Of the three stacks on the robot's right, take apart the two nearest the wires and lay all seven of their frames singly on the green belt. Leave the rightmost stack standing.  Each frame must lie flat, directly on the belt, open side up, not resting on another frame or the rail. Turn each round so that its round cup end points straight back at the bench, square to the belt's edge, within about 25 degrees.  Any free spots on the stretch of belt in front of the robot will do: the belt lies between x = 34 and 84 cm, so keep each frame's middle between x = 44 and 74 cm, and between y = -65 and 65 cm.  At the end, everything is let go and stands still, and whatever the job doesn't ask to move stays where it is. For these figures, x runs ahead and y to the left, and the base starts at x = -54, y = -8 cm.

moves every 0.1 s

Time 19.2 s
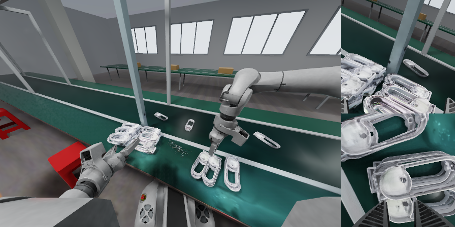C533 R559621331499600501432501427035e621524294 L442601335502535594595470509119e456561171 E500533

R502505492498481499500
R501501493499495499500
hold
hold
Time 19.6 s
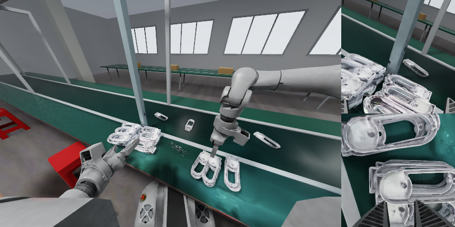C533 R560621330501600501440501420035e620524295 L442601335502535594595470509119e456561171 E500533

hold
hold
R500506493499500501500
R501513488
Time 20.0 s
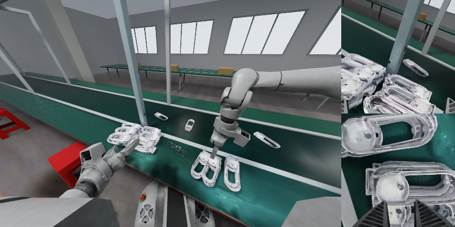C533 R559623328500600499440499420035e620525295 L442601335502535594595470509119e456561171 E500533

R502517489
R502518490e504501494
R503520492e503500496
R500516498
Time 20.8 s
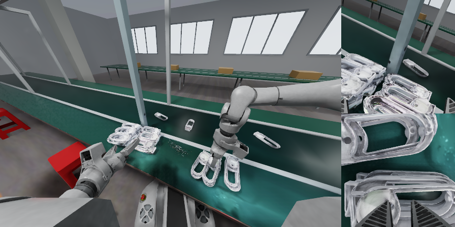C533 R560636322500600498440498420023e622529292 L442601335502535594595470509119e456561171 E500533

R501504501500500500483e499491502
R499497507502500500489
R501499505
R501500502
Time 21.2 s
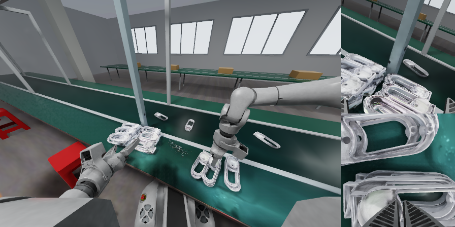C533 R560637323500600499440499420006e622527292 L442601335502535594595470509119e456561171 E500533

hold
hold
R500500501500500500494
R500500501500500500494
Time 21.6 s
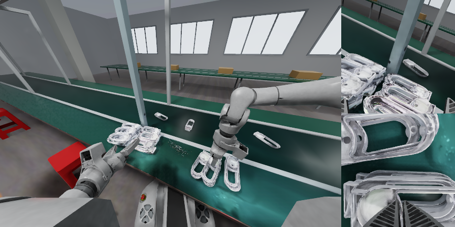C533 R560637323500600499440499420005e622527292 L442601335502535594595470509119e456561171 E500533

hold
hold
hold
R500494501
R500488501
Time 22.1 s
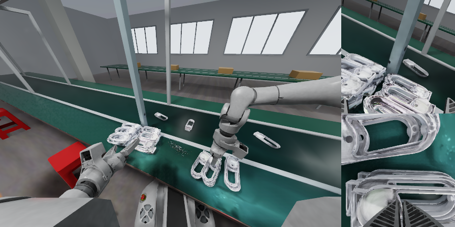C533 R560635323500600500440499420004e622526292 L442601335502535594595470509119e456561171 E500533

R499483500
R498481502
R496480503e497478504
R496479504e496475505
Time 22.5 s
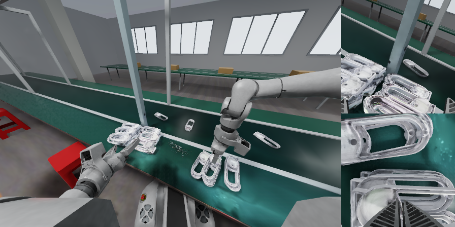C533 R559629323500600499440499420004e621521293 L442601335502535594595470509119e456561171 E500533

R495484505
R498494502
R499499498
R499500497
R499500497
R499500498
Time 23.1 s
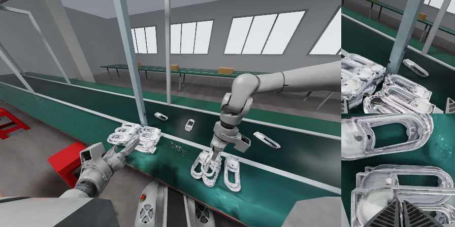C533 R559626325500600500440500420004e621518294 L442601335502535594595470509119e456561171 E500533

R499500498
hold
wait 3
R503500501500506500496
R507500503500512500496
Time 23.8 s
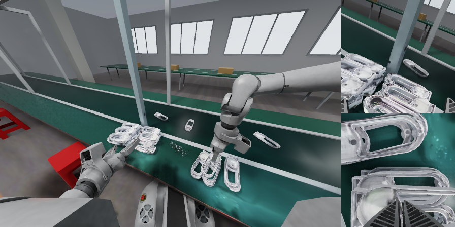C533 R559626323500600498436498423004e622518293 L442601335502535594595470509119e456561171 E500533

R513499511501516499496
R517498514501519499496
R522498517502520500497
R527498519502520500497
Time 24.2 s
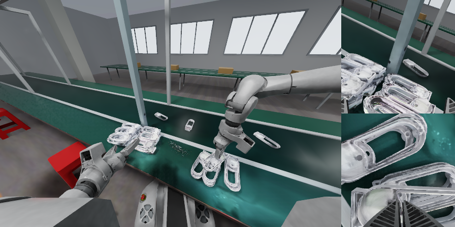C533 R567626327500600499418499443004e625517288 L442601335502535594595470509119e456561171 E500533

R529499518501521500497e509498484
R530499519501521500497e507497486
R530496522502520499496
R531497520501520499497
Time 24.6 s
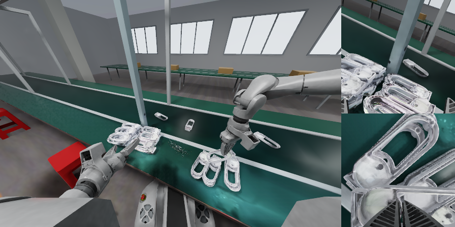C533 R578626333500600498405499469004e628517282 L442601335502535594595470509119e456561171 E500533

R531499518501520500497
R532500518501520500497
R532500517501521499497
R532500516501521499497
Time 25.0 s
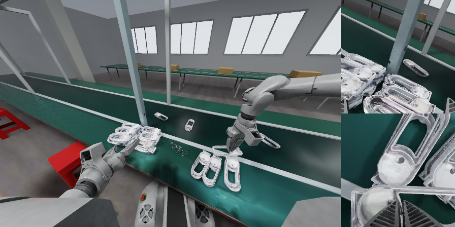C533 R591627340499600499400499498004e629519278 L442601335502535594595470509119e456561171 E500533

R532500515501520500497
R532501515500520500497
R532501514500521499497
R533502513500520499497
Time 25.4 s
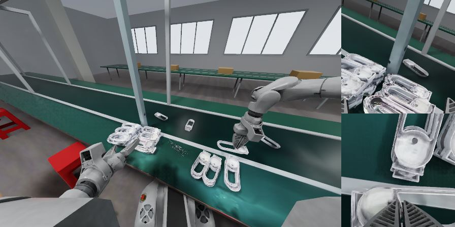C533 R603627345499600499404499527004e630520276 L442601335502535594595470509119e456561171 E500533

R533502512500520499497
R534503512500520499497
R534504510500520499497e500495500
R534505509500521499497e500494501
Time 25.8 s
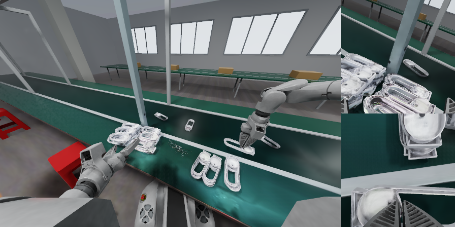C533 R616629348499600498416500553004e630520275 L442601335502535594595470509119e456561171 E500533

R533499516501520499497
R533501512501520499497
R535506506500520499497
R534507505499520499497
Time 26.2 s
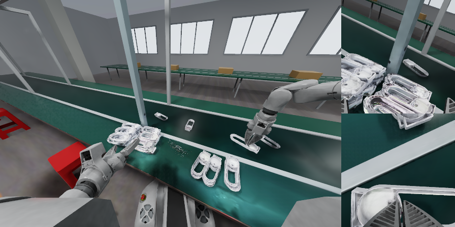C533 R628630353499600500434499576004e630520276 L442601335502535594595470509119e456561171 E500533

R535508503499520499497
R534507503499520499497
R534507502500520499497e498500506
R534508502500520499497e497501507
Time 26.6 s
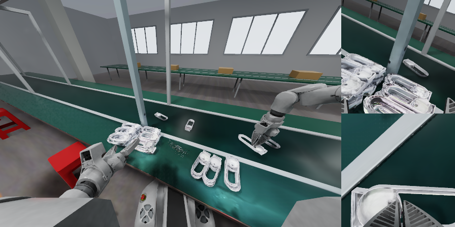C533 R640633354499600499456500590004e630521277 L442601335502535594595470509119e456561171 E500533

R534505506500520499497
R533507504500520499497
R530512500499519499497
R525514500499519499497
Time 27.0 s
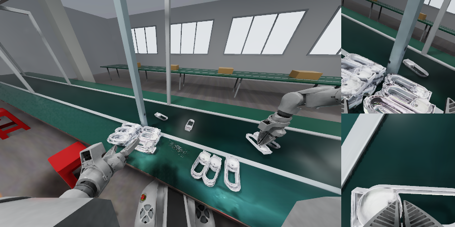C533 R652635356499600501484499599004e628524280 L442601335502535594595470509119e456561171 E500533

R519517498498520499497
R513519498499520499497
R508518497499520499497
R503515499499520500497
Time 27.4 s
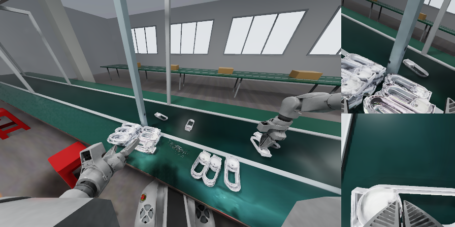C533 R658642356500600500513500599004e627528282 L442601335502535594595470509119e456561171 E500533

R501512500500517500497
R501510499499514500497
R499509500500508500497
R500510499
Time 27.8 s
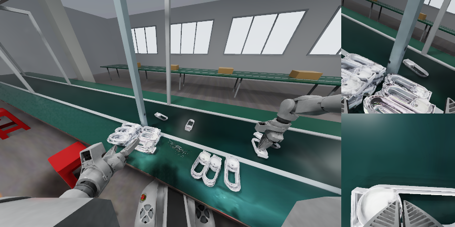C533 R659646356500600500532500595004e627530283 L442601335502535594595470509119e456561171 E500533

R500509499
R500507500
R498505502
R498505502
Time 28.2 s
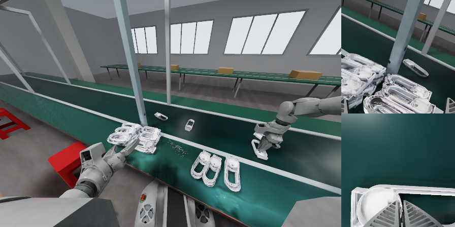C533 R659649355500600500533500594004e626531284 L442601335502535594595470509119e456561171 E500533

R498506502
R498506501
R498504501
R498501502500499500521
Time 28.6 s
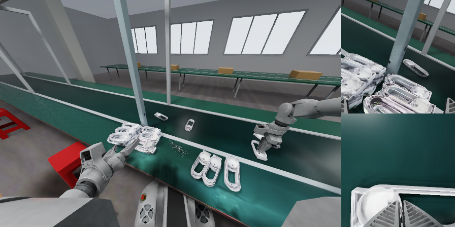C533 R659651355500600500533500594004e626532284 L442601335502535594595470509119e456561171 E500533

R498500502500499500521
R498500502500499500516
R498500501
hold
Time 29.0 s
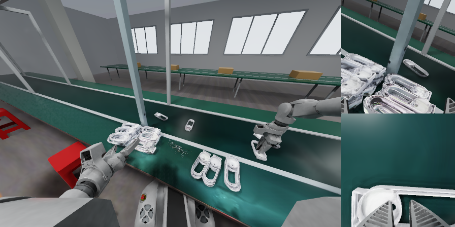C533 R659651355500600499532500595022e626532284 L442601335502535594595470509119e456561171 E500533

hold
hold
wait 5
R501492501500500500511
R501484501500500500511
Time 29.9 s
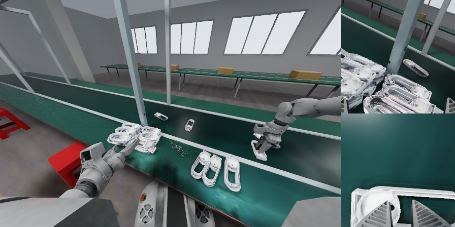C533 R658649356500600500532500595029e626531284 L442601335502535594595470509119e456561171 E500533

R499475499500495500507
R499470497500489500500
R486468501501484501500
R475470501500482501500
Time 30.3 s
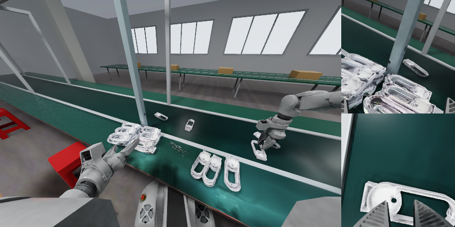C533 R655638356500600500514500599032e628525280 L442601335502535594595470509119e456561171 E500533

R466478502500482501500
R464486502500482501500
R474493500500488501500
R475494499500488500500
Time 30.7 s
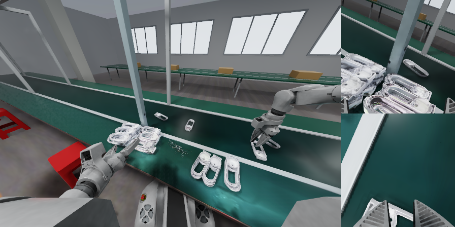C533 R643633357500600500492500600032e630520278 L442601335502535594595470509119e456561171 E500533

R470495497500485500500
R473495500500488501500
R474495499500488500500
R470495498500484499500
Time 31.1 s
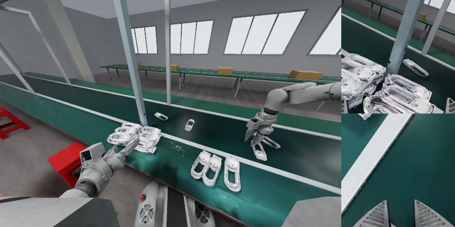C533 R631631356500600500473500596032e630518277 L442601335502535594595470509119e456561171 E500533

R474495499500487500500
R474495498500488500500
R469496496499485500500
R474497497499488501500
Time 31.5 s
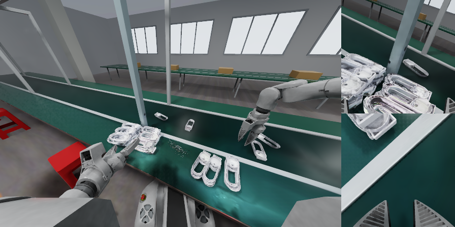C533 R620629356499600500455500589032e630516277 L442601335502535594595470509119e456561171 E500533

R475497497500487500500
R469496497500484500500
R474496496500488500500
R475497496500487500500
